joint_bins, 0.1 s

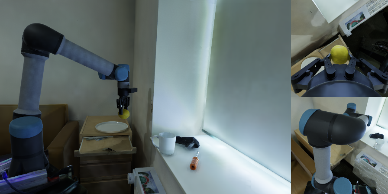R joints -198 -80 104 -113 -90 56, 547 -34 246, 0 0 -100, -96 -27 0, 58. Camera -284 -845 508, 79 60 -14, 61 -79 2

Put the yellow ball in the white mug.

118 129 126 129 128 114 54
